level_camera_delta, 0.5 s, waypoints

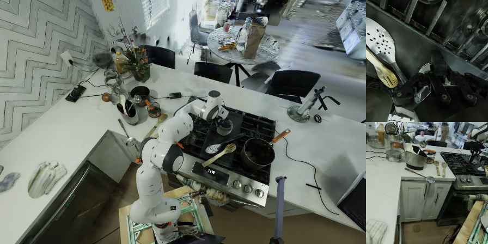R 241 984 657, 18 98 2, -12 0 99, 26. Camera 1097, 0 82 57, 100 0 0

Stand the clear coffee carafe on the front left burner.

R430460500500514500474
